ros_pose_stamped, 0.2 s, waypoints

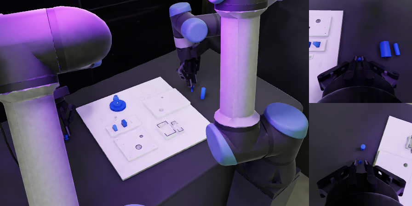R 444 -348 54, -25 -6 -97, -21 98 0, 25. L 531 166 30, -48 6 -88, 12 99 0, 12. Camera -272 427 835, 59 -48 -65, -63 -77 0
right_pose: {position: {x: 0.4439, y: -0.3476, z: 0.0537}, orientation: {x: 0.104, y: -0.986, z: 0.015, w: 0.126}}
right_gripper: {position: 0.0252}
left_pose: {position: {x: 0.5307, y: 0.1665, z: 0.0299}, orientation: {x: -0.059, y: -0.967, z: -0.015, w: 0.248}}
left_gripper: {position: 0.0120}

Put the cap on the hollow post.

right_pose: {position: {x: 0.4433, y: -0.3482, z: 0.0537}, orientation: {x: 0.105, y: -0.987, z: 0.015, w: 0.123}}
right_gripper: {position: 0.0247}
left_pose: {position: {x: 0.5307, y: 0.1662, z: 0.0419}, orientation: {x: -0.061, y: -0.968, z: -0.015, w: 0.242}}
left_gripper: {position: 0.0005}
